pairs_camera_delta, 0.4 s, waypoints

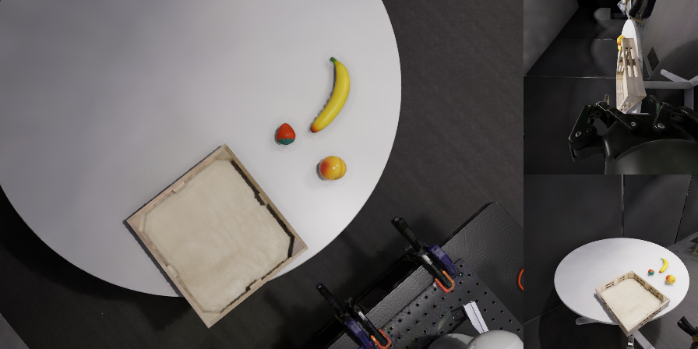R -107 380 1383, 13 -98 15, 1 15 99, 84. Camera 1480, 0 -11 -99

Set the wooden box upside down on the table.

position x=-13 y=+0 z=+37 rotation rx=+2.8 ry=-1.0 rz=-2.0 grip=+1
